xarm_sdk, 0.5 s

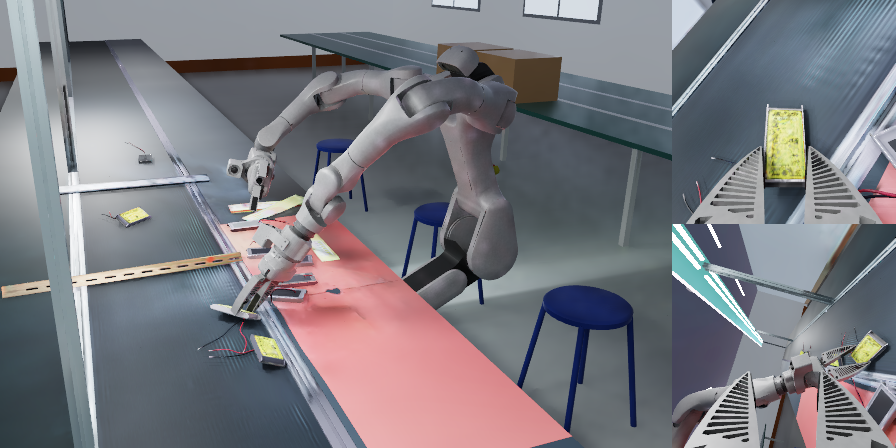R 553 -62 254, 27 96 1, 27 -7 -96, 86. L 649 153 29, 57 -15 -81, -70 -60 -39, 55. Camera 965 1688 815, -32 -88 -34, -94 34 0
right.set_servo_cartesian([552.9, -61.8, 253.9, -89.7, -16.3, -15.6])
right.set_gripper_position(607)
left.set_servo_cartesian([648.8, 153.4, 28.7, -154.2, -26.6, -61.9])
left.set_gripper_position(387)

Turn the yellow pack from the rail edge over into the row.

right.set_servo_cartesian([553.0, -61.8, 253.9, -89.6, -16.3, -15.7])
right.set_gripper_position(616)
left.set_servo_cartesian([642.6, 148.5, 56.4, -154.4, -26.8, -61.8])
left.set_gripper_position(301)
